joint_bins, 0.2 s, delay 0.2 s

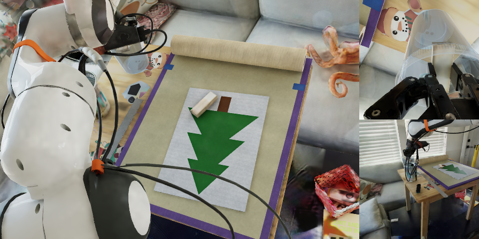R joints 21 35 -9 -67 6 125 -1, 801 215 118, 39 11 -92, -25 97 1, 26. Camera 151 -179 724, 51 26 -82, 13 -97 -22

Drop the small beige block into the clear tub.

128 128 129 128 128 128 128 0
